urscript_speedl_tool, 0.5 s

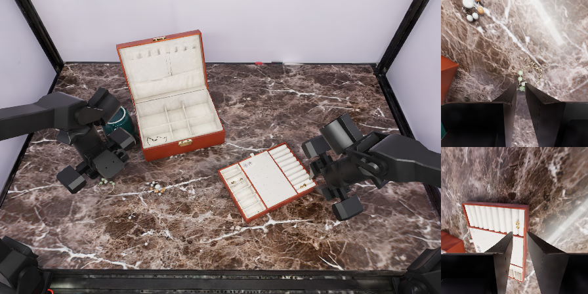R 231 650 353, -22 93 30, 39 37 -84, 19. L -289 675 391, 0 100 0, -64 0 -77, 11. Camera 721, 0 82 58, 100 0 0

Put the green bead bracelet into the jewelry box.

speedl(in_tool([0.000, 0.000, 0.000, 0.00, 0.00, 0.00]), a=5) # right
rq_move(200) # right
speedl(in_tool([0.007, 0.000, 0.017, 0.00, 0.01, 0.00]), a=5) # left
rq_move(193) # left
